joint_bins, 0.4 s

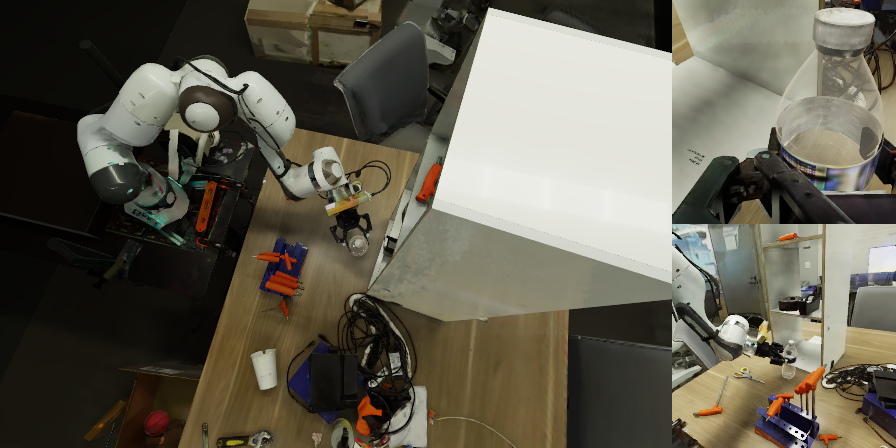R joints 43 54 -28 -104 -79 139 -24, 678 35 131, 57 -70 -42, -80 -59 -11, 56. Camera 681 -255 1271, -8 29 -95, 96 27 0

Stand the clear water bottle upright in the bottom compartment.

127 130 127 131 126 128 125 48
